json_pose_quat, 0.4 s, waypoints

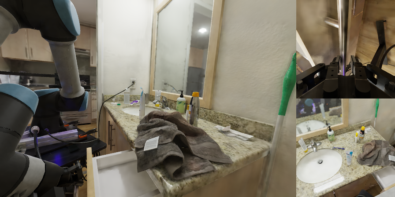R 472 -60 -83, -26 65 -72, -37 -75 -55, 22. Camera 831 -197 234, -59 80 -13, 80 60 5
{"arm": {"position": [0.472, -0.060, -0.083], "rotation": [0.325, -0.917, 0.134, 0.188], "gripper": 0.022}}

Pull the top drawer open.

{"arm": {"position": [0.454, -0.094, -0.081], "rotation": [0.316, -0.920, 0.140, 0.183]}}
